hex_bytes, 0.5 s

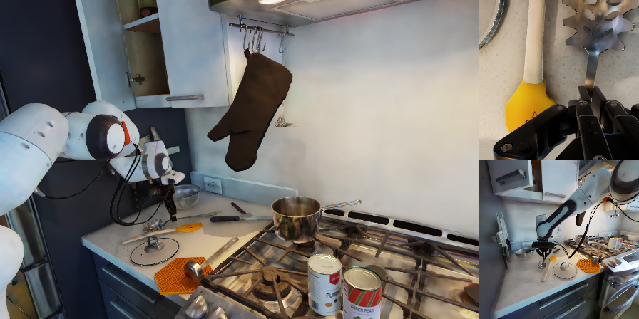R -329 527 1094, 9 100 4, -45 0 89, 10. Camera 564, -2 26 97, 100 8 0

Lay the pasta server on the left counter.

7FF7FE800800800800F5D
